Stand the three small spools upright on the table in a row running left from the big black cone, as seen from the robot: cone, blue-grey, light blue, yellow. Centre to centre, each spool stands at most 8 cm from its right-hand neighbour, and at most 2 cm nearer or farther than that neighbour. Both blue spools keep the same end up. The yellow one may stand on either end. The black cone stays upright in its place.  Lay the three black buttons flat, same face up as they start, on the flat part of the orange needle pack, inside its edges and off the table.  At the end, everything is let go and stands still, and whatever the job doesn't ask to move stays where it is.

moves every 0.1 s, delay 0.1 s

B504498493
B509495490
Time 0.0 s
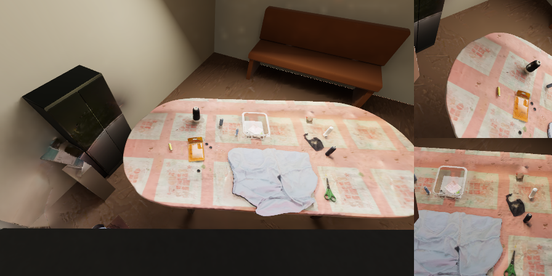C552 R626559330498563578600500502075 L368557329499560580587461530075 E500552

B513493487
B516491484
B516490483
B516489483
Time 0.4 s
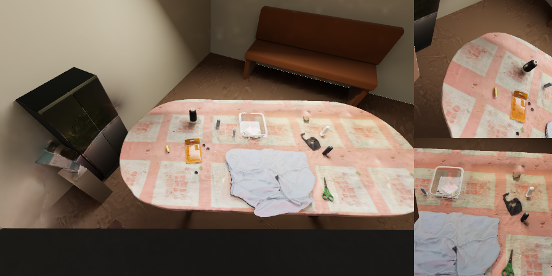C553 R629559329500563578600500501075 L371557332500560580588461529075 E500552

B516489483
B517489483
B517490483
B517490483
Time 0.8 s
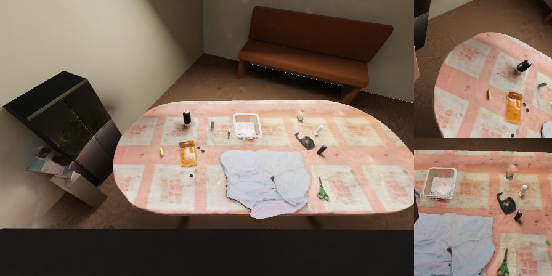C552 R631561324500563578600500501075 L374560327500560580588461528075 E500552

B517490483
B516490483
B516490483
B516490483
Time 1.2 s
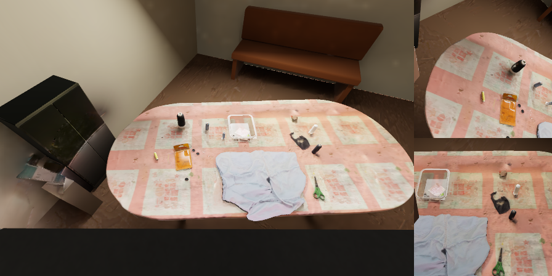C552 R629559328500563578600500501075 L371558331500560580588461528075 E500552

B517490483
B517490483
B517489483
B517489483
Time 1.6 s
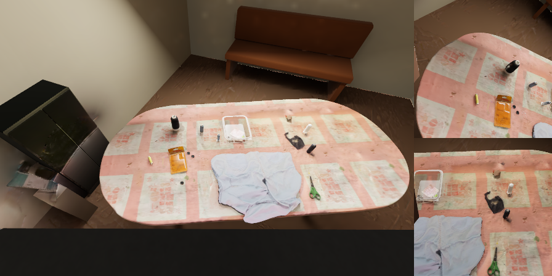C553 R628560328500563578600500501075 L370558331500560580588461528075 E500552

B517489483
B517490483
B517490483
B516490483
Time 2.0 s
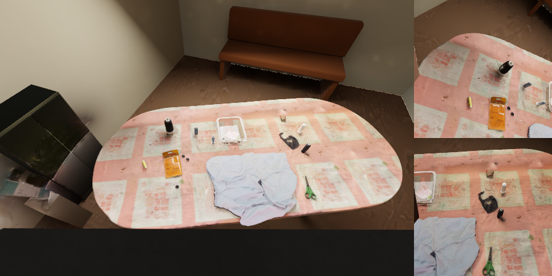C552 R629560329500563578600500501075 L371558332500560580588461528075 E500552

B516490483
B516490483
B517490483
B517490483
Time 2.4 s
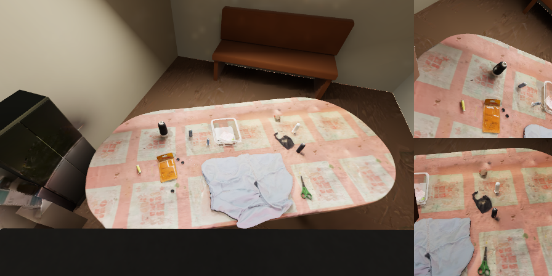C552 R629559329499563578600500501075 L371558331500560580588461529075 E500552

B517490483
B517490483
B517490483
B517490483
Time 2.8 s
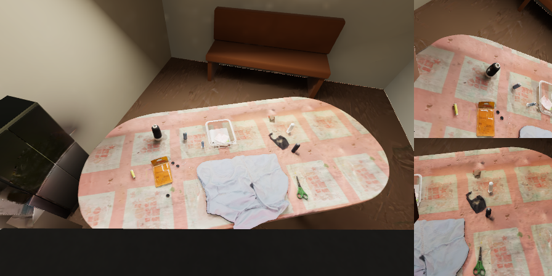C552 R627560327500563578600500500075 L369558332501560580588461528075 E500552

B517489483
B517489483
B517489483
B517490483
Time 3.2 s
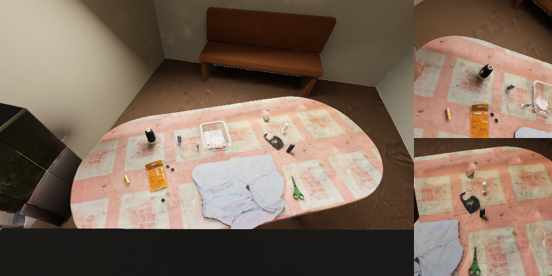C552 R629559329500563578600500501075 L371558332500560580588461528075 E500552

B517490483
B516490483
B516490483
B517490483
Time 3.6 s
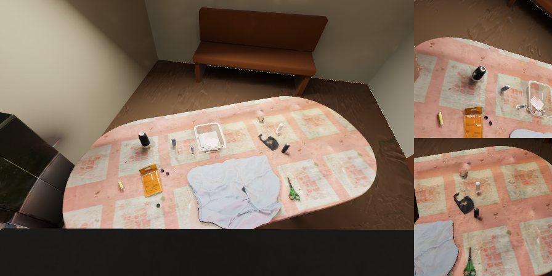C551 R626562330500563578600500501075 L368561333500560580588461528075 E500552

B517490483
B517490483
B517490483
B517490483
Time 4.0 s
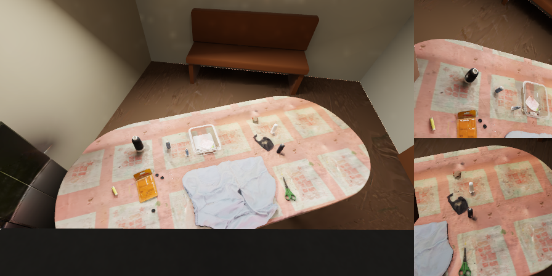C552 R625557325499563578600500501075 L367556327500560580588461529075 E500552

B517490483
B517490483
B517490483
B517490483
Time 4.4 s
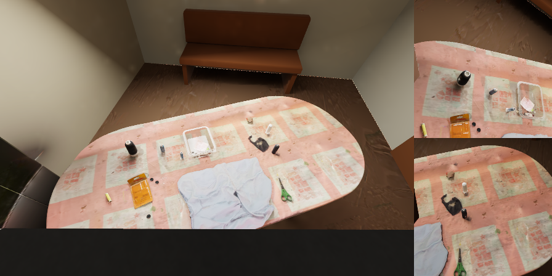C552 R630559327500563578600500500075 L373558331501560580588461528075 E500552

B517490483
B517490483
B517490483
B517490482
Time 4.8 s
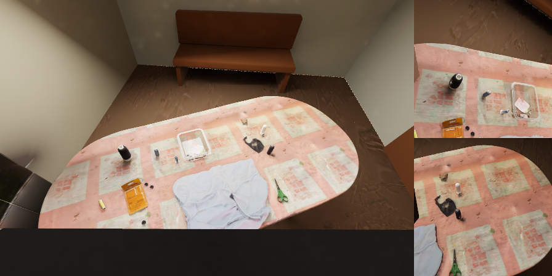C552 R628558323500563578600500500075 L370557327501560580588461528075 E500552

B517490483
B512493487
B508495492
B504497496
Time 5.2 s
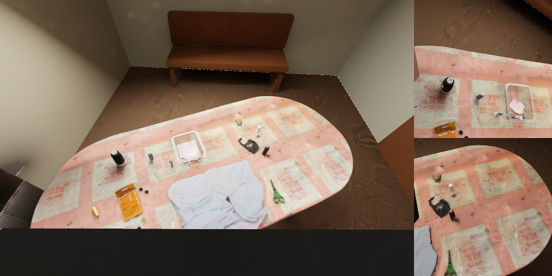C552 R627562323500563578600500500075 L369560327501560580588461528075 E500552

hold
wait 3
L499500500
L497500501500498500500
L494499502499496499500
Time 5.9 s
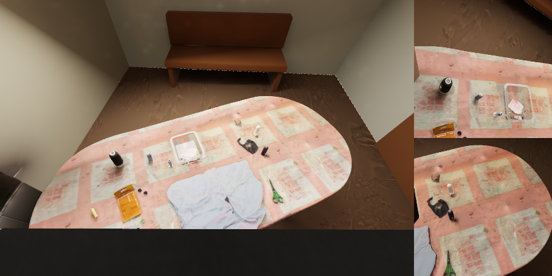C552 R626562323500563578600500501075 L368560326500560580587461529075 E500552

L490499503498494499500
L487498504498492499500
L485498505499491498500
L483497506499489498500
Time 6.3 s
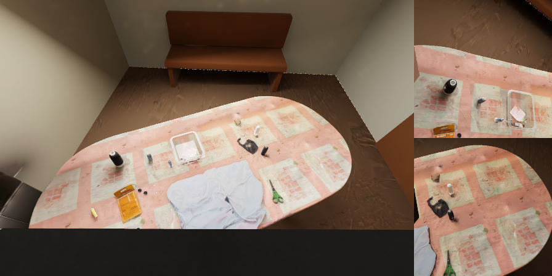C552 R626562323500563578600500501075 L363559328492561579582459540075 E500552

L482496507498488498500
L481495509498488499500
L480495511499487499500
L481496512499486499500
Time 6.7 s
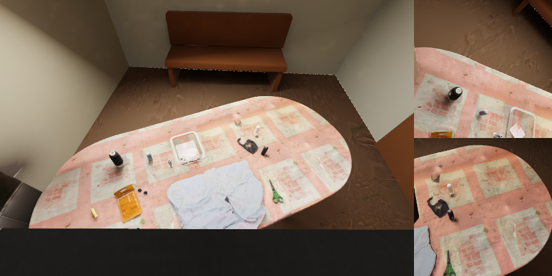C552 R626562323500563578600500501075 L355557332479563575571457555075 E500552

L483496515499486500500
L485496518500487500500
L487498520501487500500
L490501523501487500500
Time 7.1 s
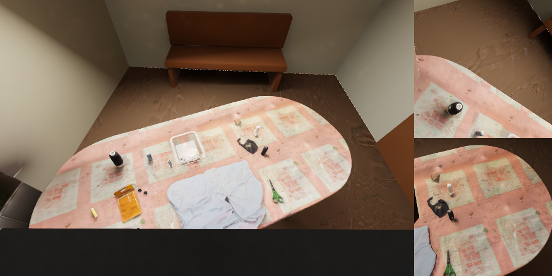C552 R626562323500563578600500501075 L349555339465562570557454568075 E500552

L493505526501488500500
L497510529501490500500
L501516531501491500500
L505523532501492499500
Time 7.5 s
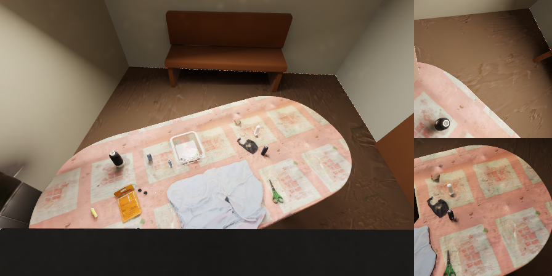C552 R626562323500563578600500501075 L348558352455561566544451575075 E500552

L510531533500493498500
L513540532500494497500
L517549530500495496500
L520558527499495495500
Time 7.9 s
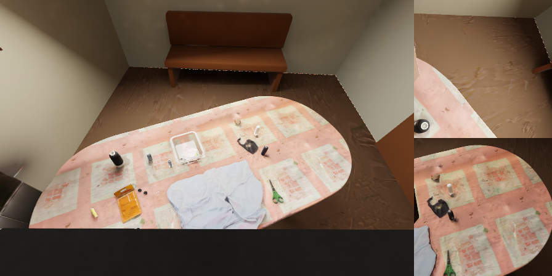C552 R626562323500563578600500501075 L354574366453562563533446578075 E500552

L523567522498496494500
L526575515497497493500
L527582507496496491500
L529588498495496490500
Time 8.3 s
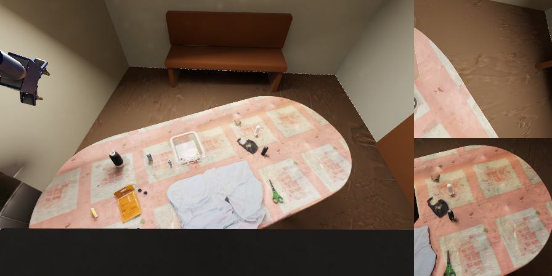C552 R626562323500563578600500501075 L365604373457569558520445581075 E500552

L530592488494495489500
L531594479493494488500
L532594469492494487500
L532593459491493487500
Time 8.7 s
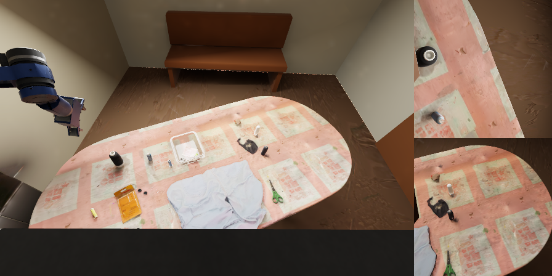C552 R626562323500563578600500501075 L378643366466581548502450586075 E500552

L532589451491492488500
L533584445490492488500
L533578439490491487500
L531570435490490488500
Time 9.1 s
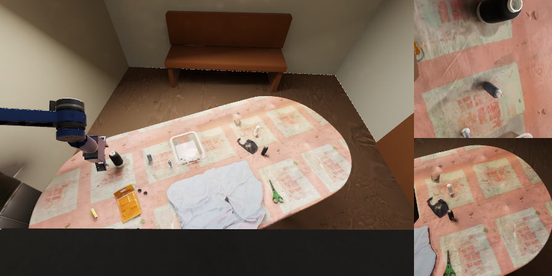C552 R626562323500563578600500501075 L392678344478592532481463591075 E500552

L530563432489490489500
L530555433490489490500
L528547435490490491500
L527539438491491492500
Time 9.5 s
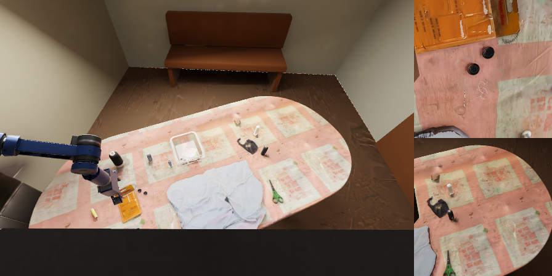C552 R626562323500563578600500501075 L405702316490598515461482590075 E500552

L524531444492491493500
L522525450492492494500
L517520457493493495500
L514514466495495496500
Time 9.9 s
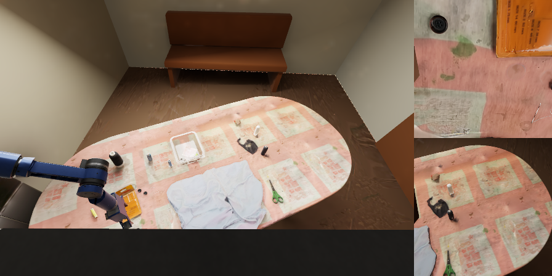C552 R626562323500563578600500501075 L414713294498600503449496586075 E500552

L510509476496496498500
L506506487498498499500
L502503495
hold
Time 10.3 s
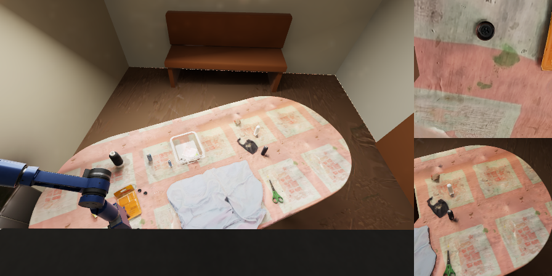C552 R626562323500563578600500501075 L417716288500600500446500584075 E500552

hold
hold
hold
L500505501500500500463
L500511501500500500463
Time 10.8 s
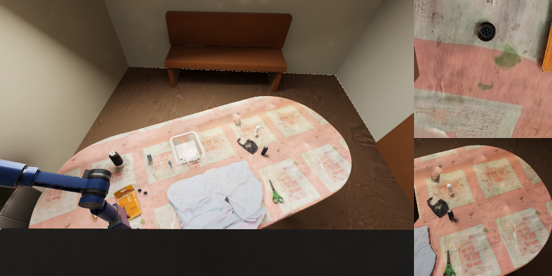C552 R626562323500563578600500501075 L417716288500600500445500584066 E500552

L501522500500500500472
L502530499500500500491
L501528499
L501524499
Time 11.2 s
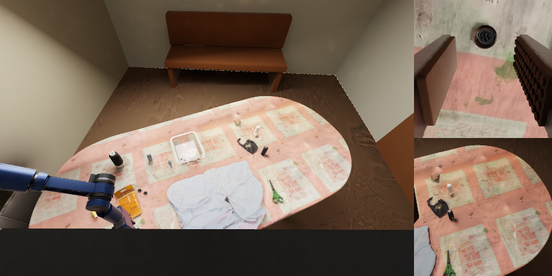C552 R626562323500563578600500501075 L417727288500600500445500584036 E500552

L501517499
L501511499
L500505500
hold
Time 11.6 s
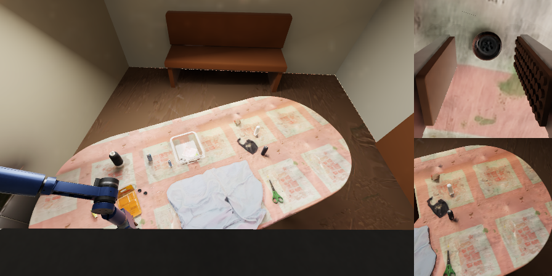C552 R626562323500563578600500501075 L417732288500600500445500584036 E500552

hold
hold
L500503500
L499507500
L499507500
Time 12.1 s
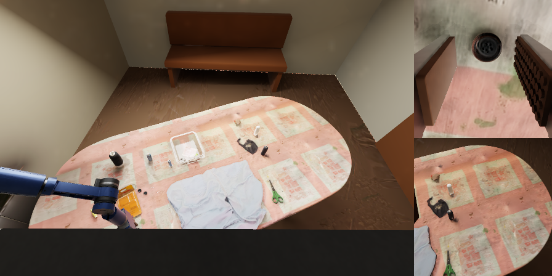C552 R626562323500563578600500501075 L417733288500600500445500584036 E500552

L500505500
L500502500500500500495
L500501500500500500495
L500500500500500500492
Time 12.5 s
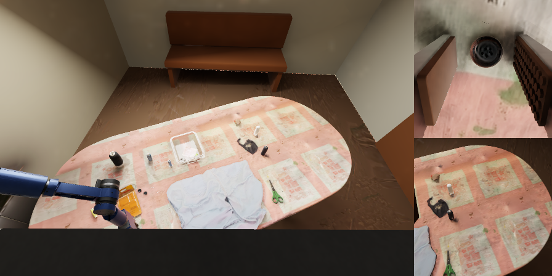C552 R626562323500563578600500501075 L417734288500600500445500584032 E500552

L500500500500500500492
L500500500500500500492
L500500500500500500492
L500500500500500500492
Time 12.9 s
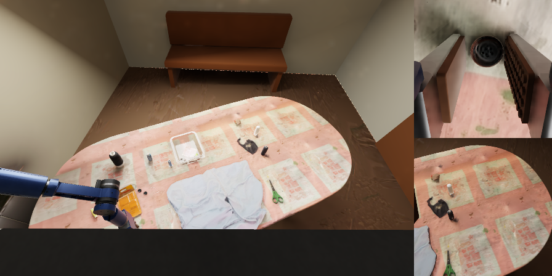C552 R626562323500563578600500501075 L418734288500600500445500584022 E500552

L500500500500500500492
L499500501500500500492
L499501501500500500495
L500501500500500500495
